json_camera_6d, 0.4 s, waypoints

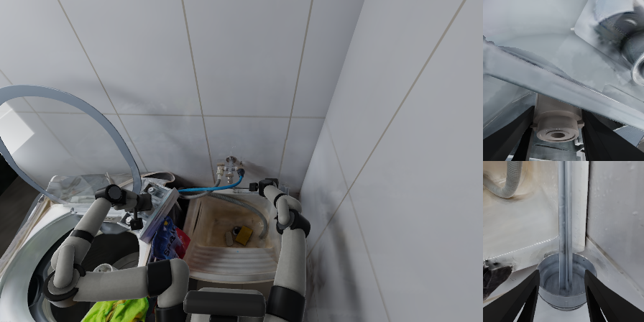R 166 166 1199, 23 35 91, 11 -94 33, 45. L -428 203 1010, 1 36 93, -99 13 -4, 43. Camera 1108, -1 -66 -75
{"right": {"position": [0.166, 0.166, 1.199], "rotation": [-0.967, -0.024, 0.253, 0.109, -0.938, 0.329], "gripper": 0.045}, "left": {"position": [-0.428, 0.203, 1.010], "rotation": [0.136, 0.923, -0.360, -0.991, 0.129, -0.043], "gripper": 0.043}}

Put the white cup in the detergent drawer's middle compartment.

{"right": {"position": [0.164, 0.164, 1.199], "rotation": [-0.967, -0.029, 0.254, 0.115, -0.937, 0.330], "gripper": 0.045}, "left": {"position": [-0.428, 0.204, 1.011], "rotation": [0.130, 0.924, -0.359, -0.992, 0.124, -0.039], "gripper": 0.057}}
